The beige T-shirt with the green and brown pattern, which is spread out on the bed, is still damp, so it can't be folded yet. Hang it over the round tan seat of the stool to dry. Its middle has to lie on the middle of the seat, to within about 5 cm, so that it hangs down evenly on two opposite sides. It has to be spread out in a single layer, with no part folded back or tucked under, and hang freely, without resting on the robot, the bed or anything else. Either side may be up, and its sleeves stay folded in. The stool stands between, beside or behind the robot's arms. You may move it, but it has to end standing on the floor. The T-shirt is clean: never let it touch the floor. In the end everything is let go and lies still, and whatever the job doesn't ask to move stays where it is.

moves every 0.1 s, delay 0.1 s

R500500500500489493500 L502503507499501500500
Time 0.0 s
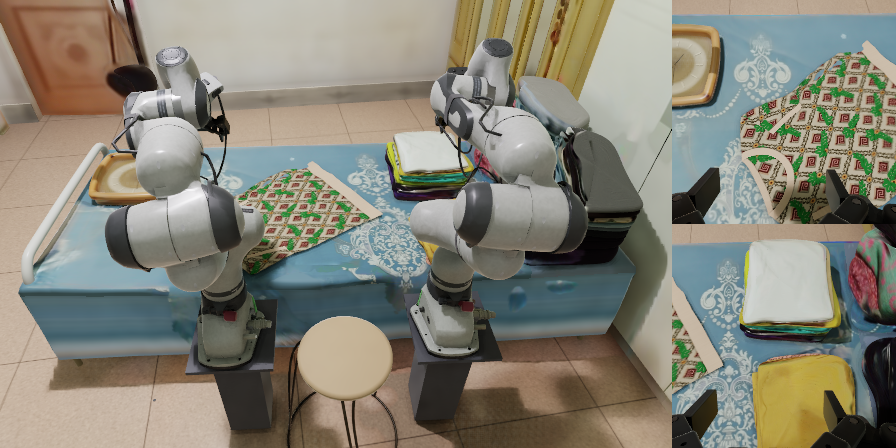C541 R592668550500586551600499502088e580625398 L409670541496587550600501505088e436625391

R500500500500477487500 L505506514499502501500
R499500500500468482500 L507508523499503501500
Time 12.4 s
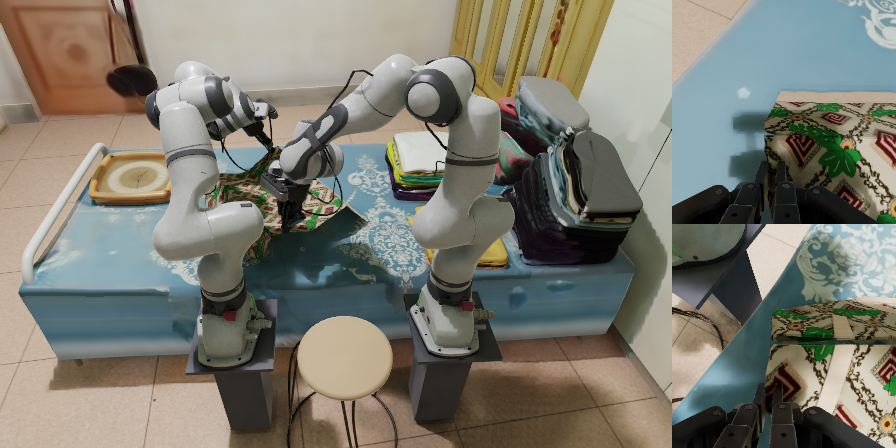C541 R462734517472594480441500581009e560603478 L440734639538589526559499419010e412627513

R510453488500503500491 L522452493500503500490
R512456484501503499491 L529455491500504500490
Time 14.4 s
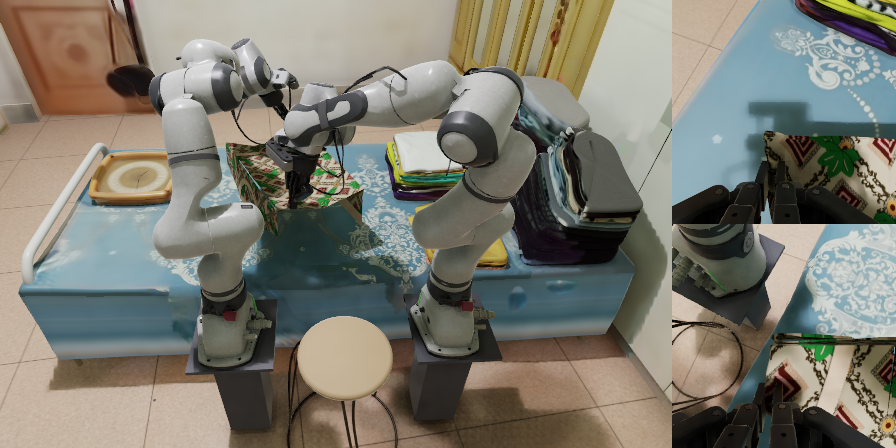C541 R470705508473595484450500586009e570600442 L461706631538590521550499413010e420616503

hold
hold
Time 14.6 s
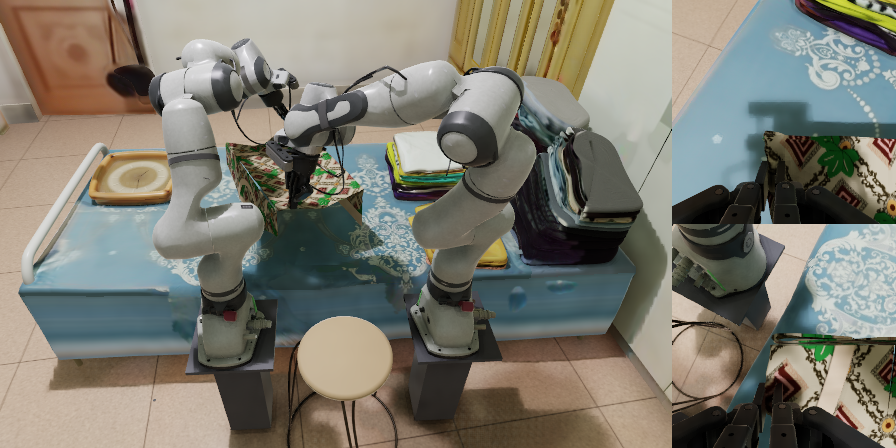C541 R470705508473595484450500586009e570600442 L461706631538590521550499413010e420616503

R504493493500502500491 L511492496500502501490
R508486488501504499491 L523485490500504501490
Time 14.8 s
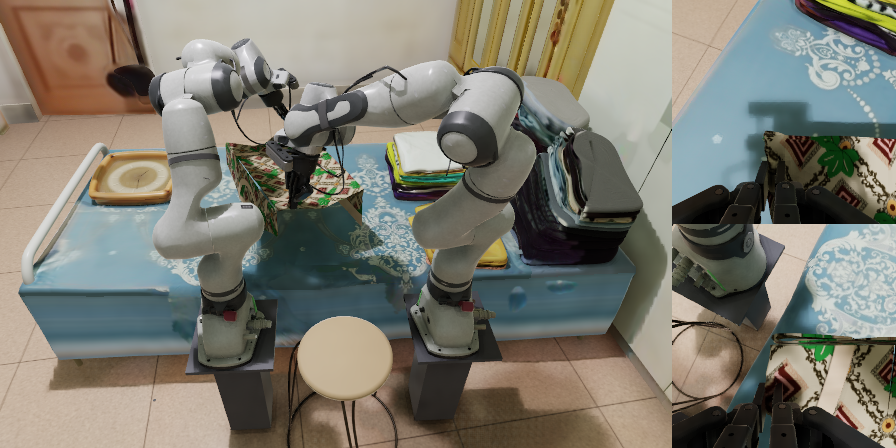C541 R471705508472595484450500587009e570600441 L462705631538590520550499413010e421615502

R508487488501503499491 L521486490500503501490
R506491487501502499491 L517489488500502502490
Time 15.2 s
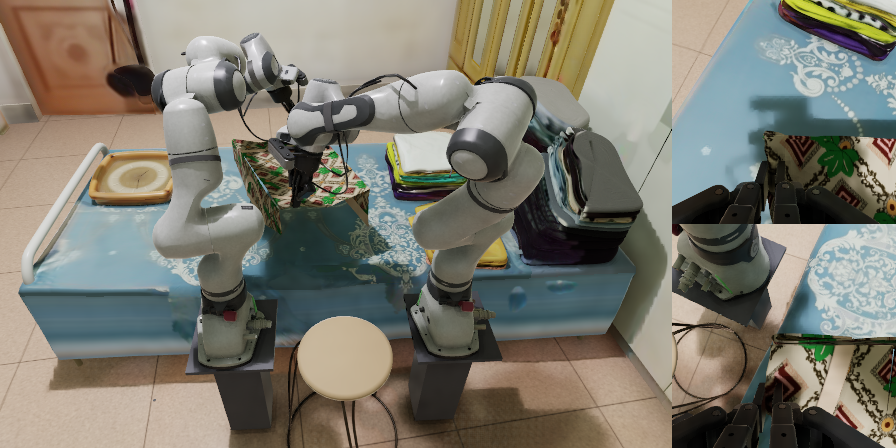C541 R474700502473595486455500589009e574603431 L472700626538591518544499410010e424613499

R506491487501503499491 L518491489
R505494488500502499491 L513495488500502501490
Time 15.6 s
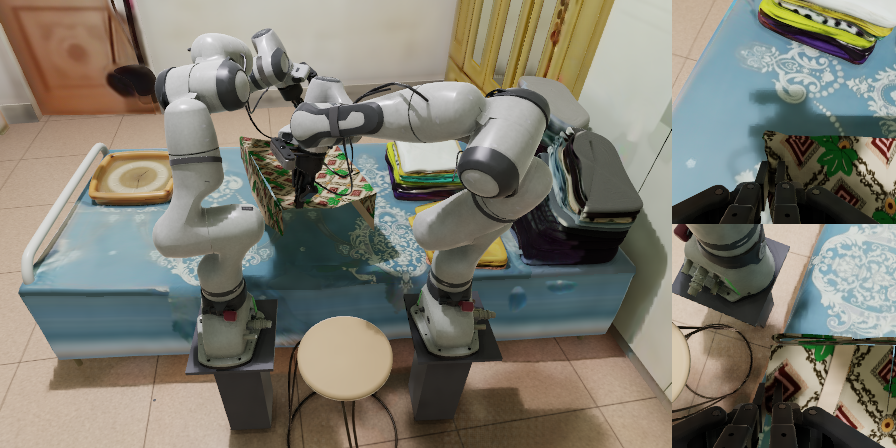C541 R476696496475596488460501592009e578606423 L482697620538591515539499408010e427611496

R505494484501503499491 L517492485
R503498486500503500491 L512498485500502501490
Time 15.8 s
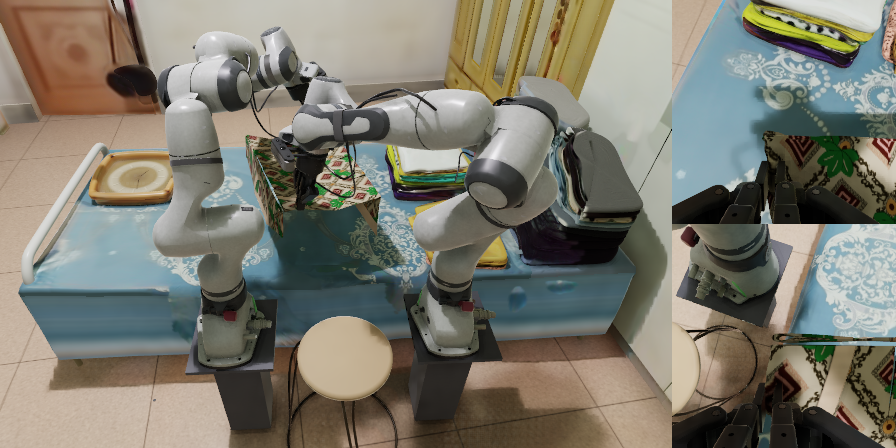C541 R478694492476597491462499593009e580608420 L487694616537592514537499407010e428610494

R502501483499504500491 L516501481500504500490
R504499474500504499491 L526498473500505500490
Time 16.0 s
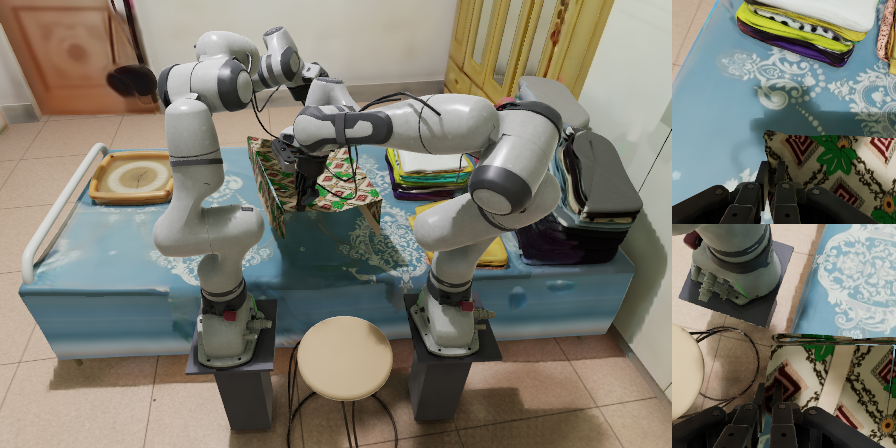C541 R478695490475596490464501593009e582609418 L489695614537592513535499406010e429609493

R503498482 L515496482
R502502485501503500491 L511501483500503500490
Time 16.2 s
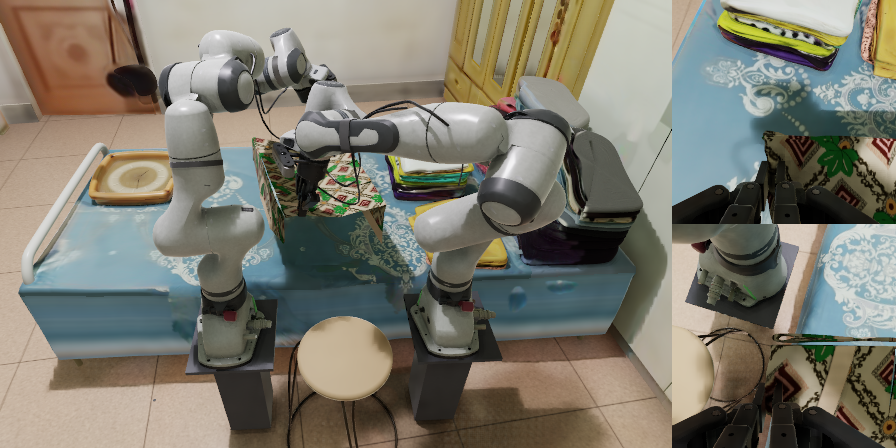C541 R479694484476597492467500594009e585612414 L495694607537592512532499405010e430607490

R501505481500504501491 L514505478500504500490
R501505473500505500491 L521505470500505500490
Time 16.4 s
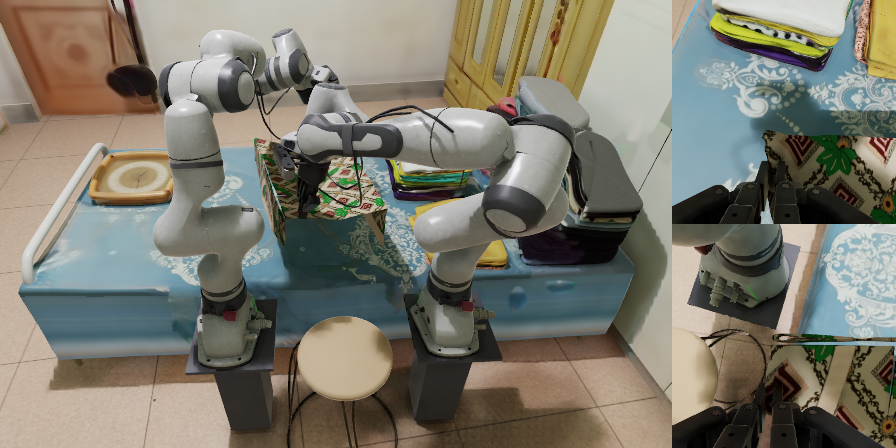C541 R479695482475597491469501595009e587613412 L497695605538592510530498405010e431606488

R501502481501503500491e514509491 L513500480
R499504484500503500491 L509502482501502500490
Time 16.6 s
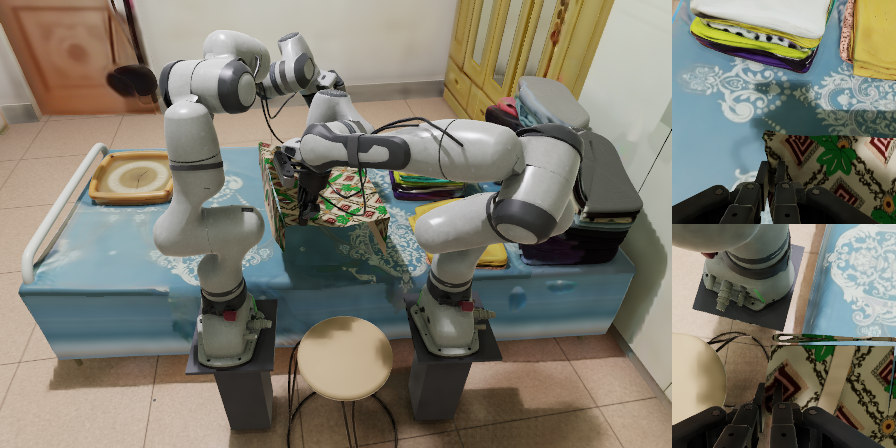C541 R480696476475597493472499596009e590616409 L502695598538592509527498404010e432605485

R498505481499503501491 L511506477501503500490
R499507472500504500491 L517507468501504500490
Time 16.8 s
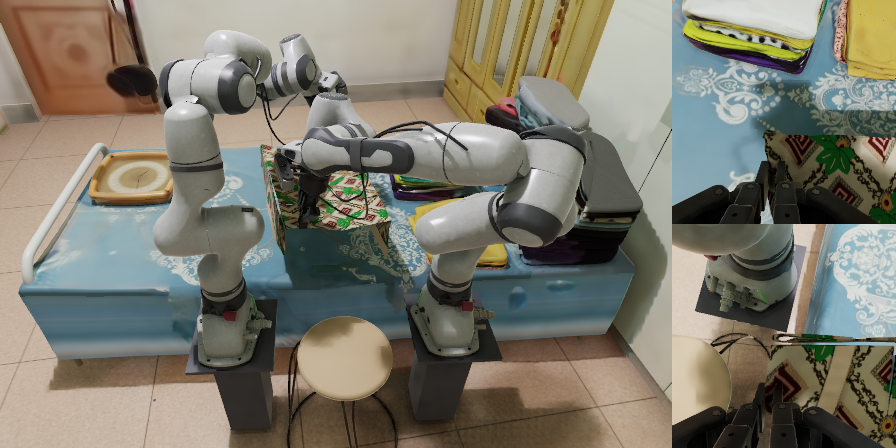C541 R480696474475597493474501597009e592617408 L503696595538592508525498403010e433604483

R500504481501503500491 L511502479
R499503483501503500491 L507502480500503500490
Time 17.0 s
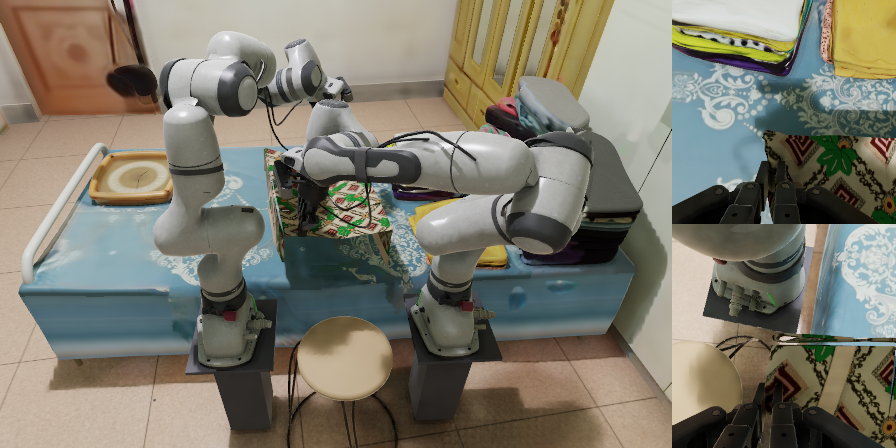C541 R480697468475597494476500597009e595619406 L507697589538592508523499403010e435603479

R497503479500503501491 L510503475500504500490
R497504470500504500491 L514503466500504500490
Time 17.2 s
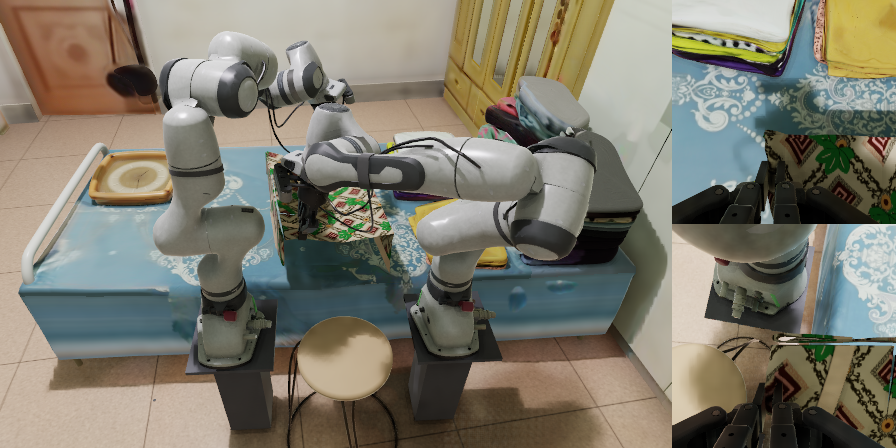C541 R480698465475597494478500598009e597621404 L509698585538592507521499402010e435602476

R499502480 L509500478
R498501483500502500491 L506501480501502500490
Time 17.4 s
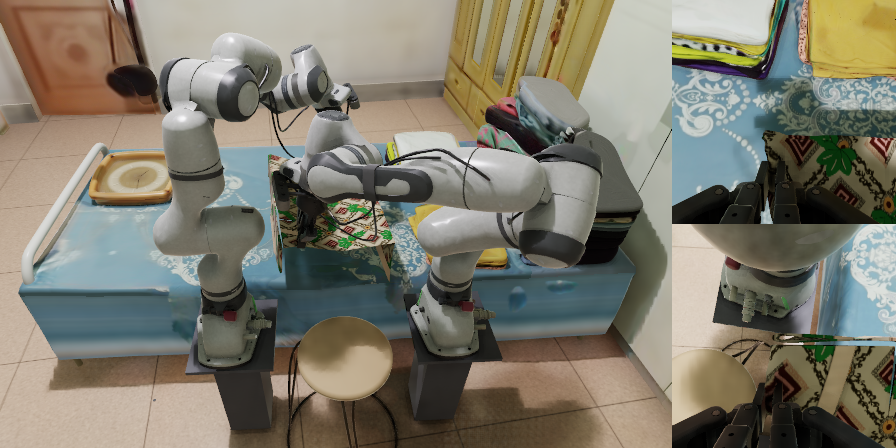C541 R480699457475597496481499598009e600624403 L513698577538592506518499402010e437601471

R497500479499503501491 L508502475500503500490
R497500469500504500491 L512500464500504500490
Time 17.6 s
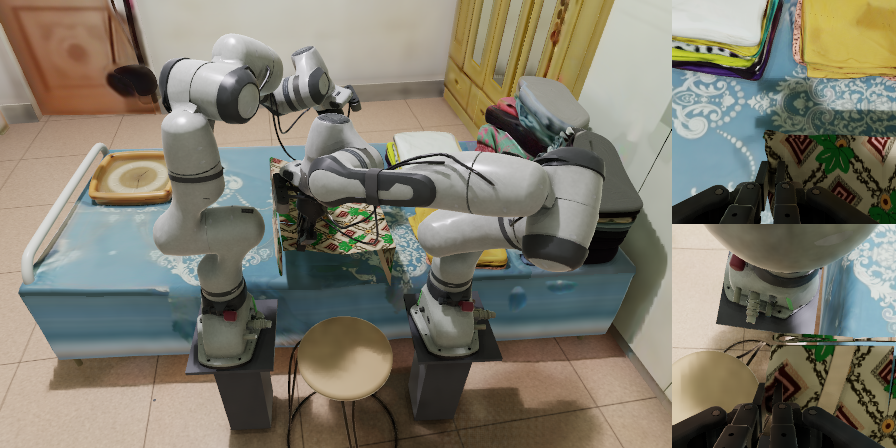C541 R479699454475597495483501599009e602626402 L514699573539592505516498401010e438600467

R499500480 L507498477
R498500482 L504500479
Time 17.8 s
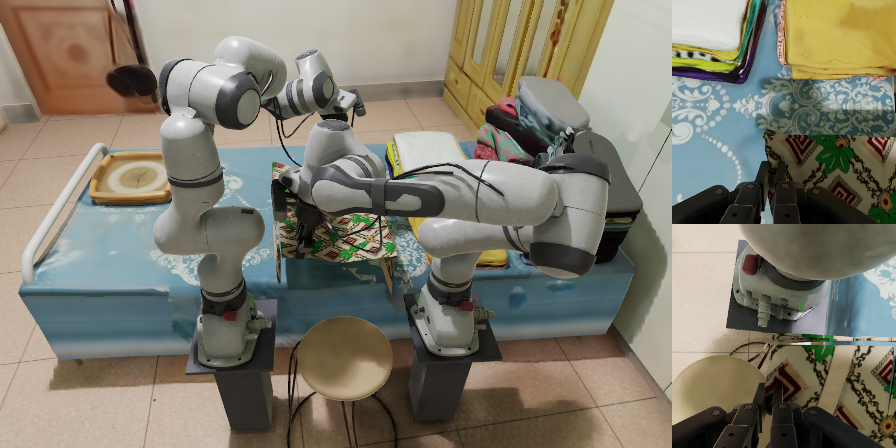C541 R480699448475597497485499599009e604628401 L517698566539592505514499401010e439599463

R497500478499502501491 L506502474500502500490
R498500468500503501491 L510500463501503500490
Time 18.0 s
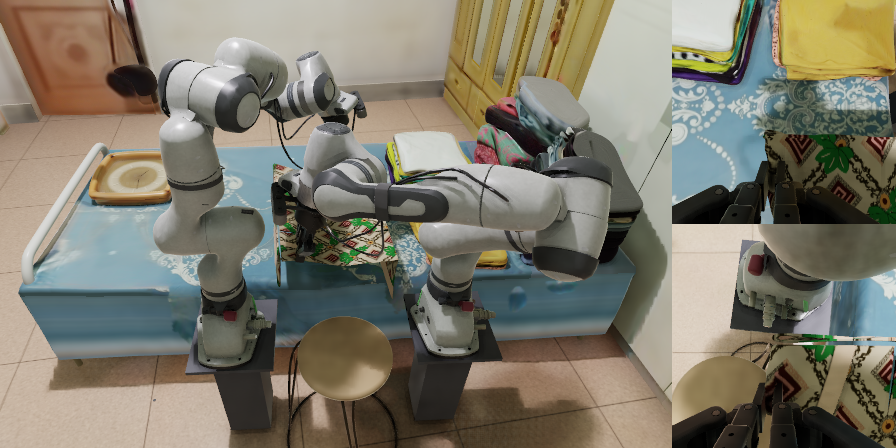C541 R479699444475597495486501599009e606629400 L518699562539592504513498401010e439599459

R500500479 L506498476
R500500481501502500491 L504500479500501500490
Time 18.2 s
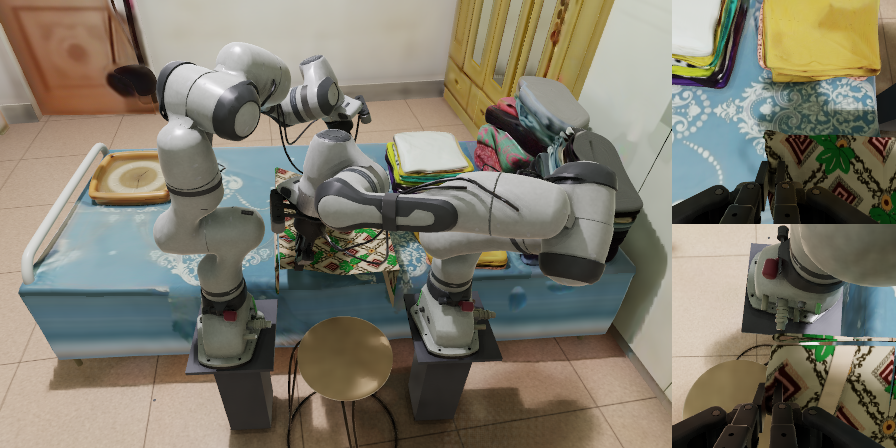C541 R480699439474596497487500599009e608631400 L520698556539592504512500401010e440599455

R498500478 L505502474499502500490
R498500467500502500491e510505501 L508500463500503500490
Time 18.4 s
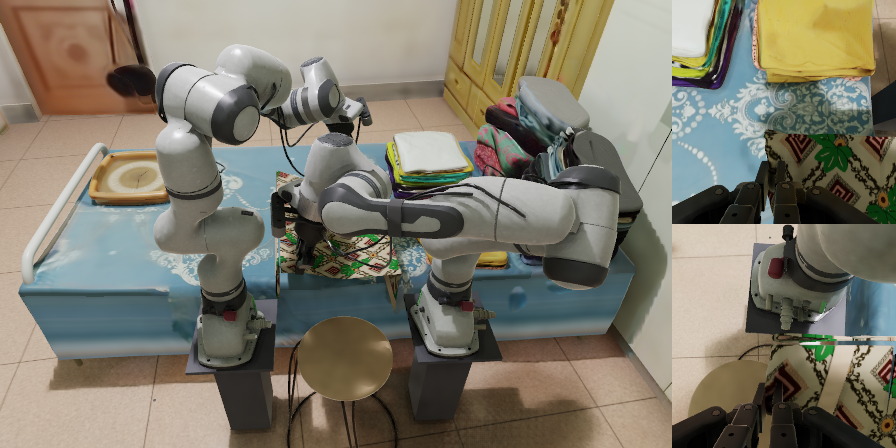C541 R480699436474597497489500599009e610633399 L521699552539592503511499401010e440599451

R499499478e509503502 L504498475
R499500480 L503501477
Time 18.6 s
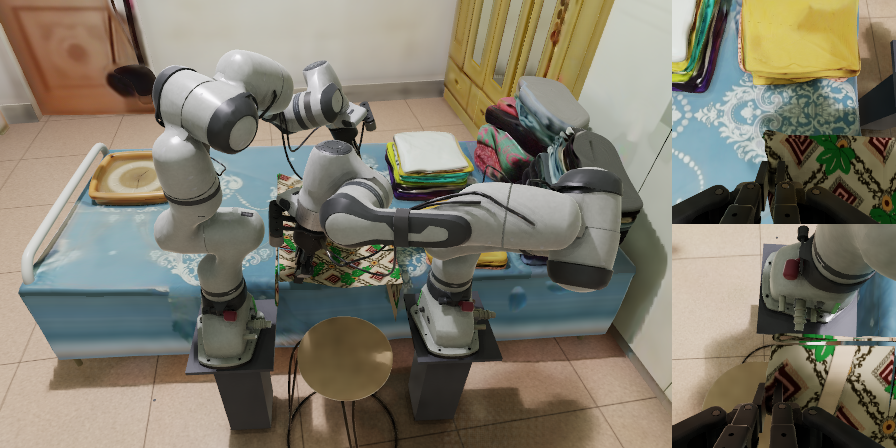C541 R480699429474597497490500599009e612634400 L523698545539592503509500400010e440599445

R498501477500501499491 L504503474499501501490
R499501466501502499491 L506502463
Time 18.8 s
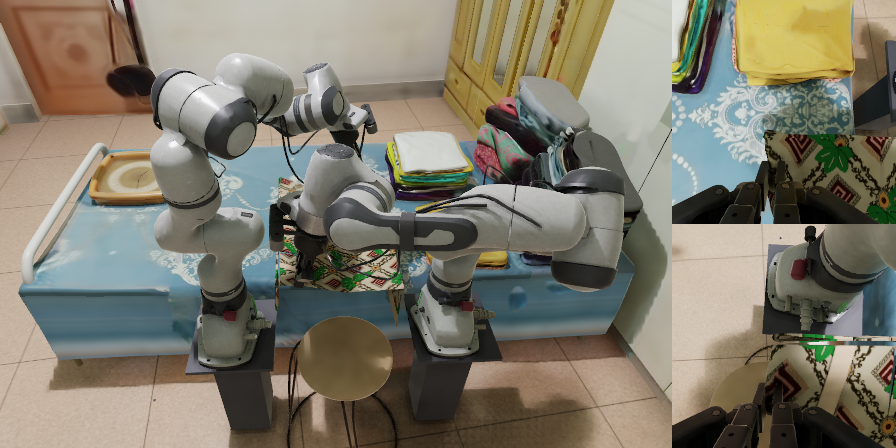C541 R480699425475597497490500600009e614634400 L524699541539592502508499400010e440599442

R498500478 L503499475501501502490
R498501480500501499491 L501501478500501502490
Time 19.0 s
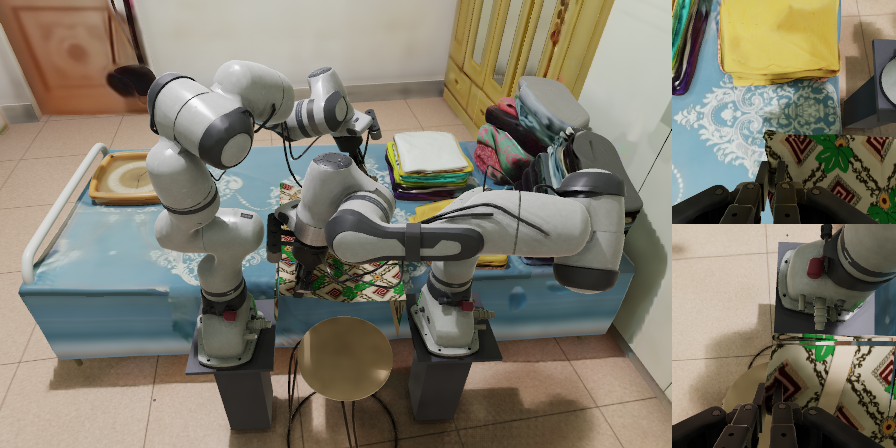C541 R480699418475597498492499600009e614635400 L526699533538593502507500400010e440600436

R498503475499501497491 L503504473499501503490
R497503466500501496491 L505504464500501504490
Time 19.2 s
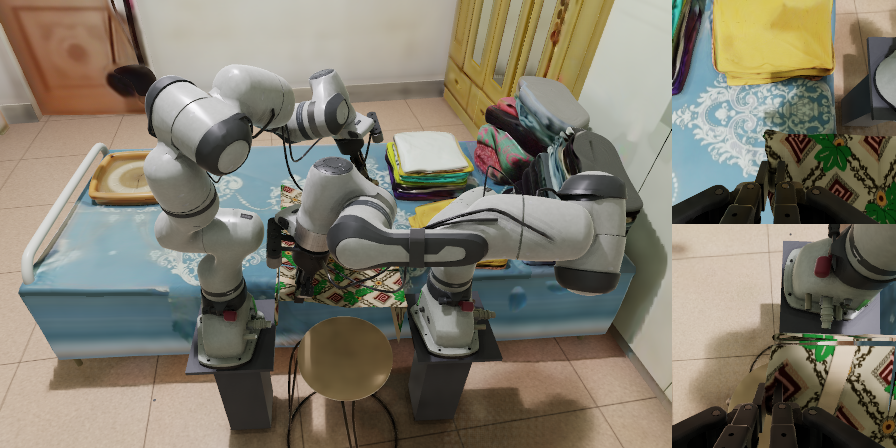C541 R481700414477597498492500600009e615636400 L526699529537593501506499400010e439601433

R497502478 L502502476
R497503480501501498491 L501503479500500503490
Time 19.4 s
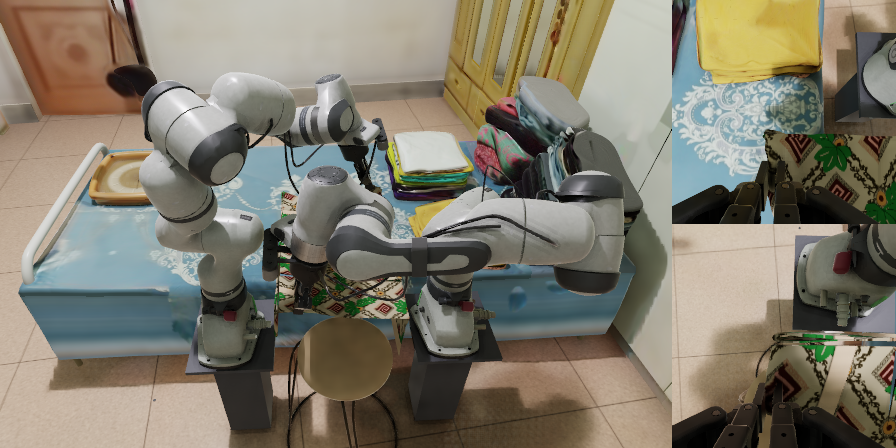C541 R481700407479598498493500600009e614636399 L528700522534594502506500400010e438602428

R498504475500501496491 L502505474499500504490
R498505465501501495491 L504505463499501506490
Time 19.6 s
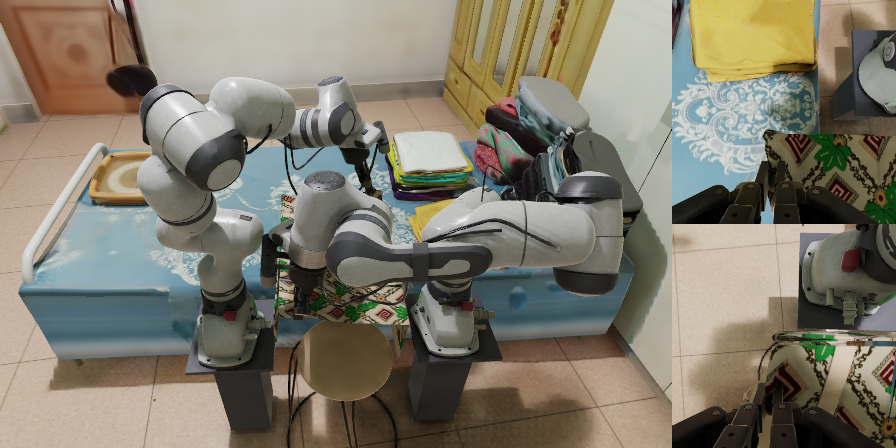C541 R481701403481598499493500600009e613636399 L528700518533595501506499400010e438603425

R496502479 L500502477501500504490
R497502481500501497491 L499504480500500504490
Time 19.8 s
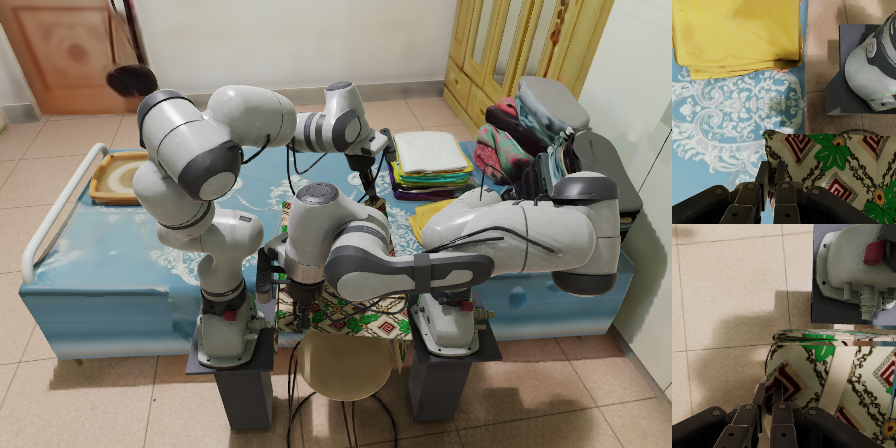C541 R481702396484599499493500600009e611635398 L530701510529596501505499400010e437604422

R499504474500501496491 L502506473499500504490
R499505464500501495491 L504506462500501506490
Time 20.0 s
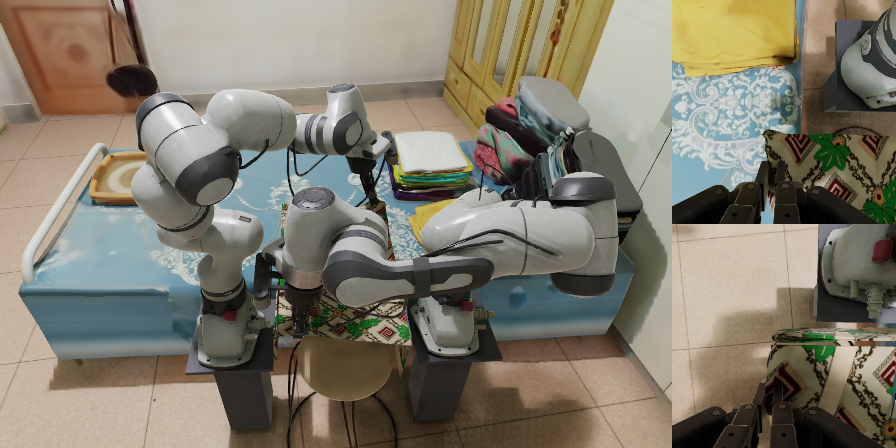C541 R482702392487599499494500600009e610635398 L530702506527596500505499400010e436605419

R497503478e488495498 L500502478501500504490
R497503481500500497491 L499504481500500504490
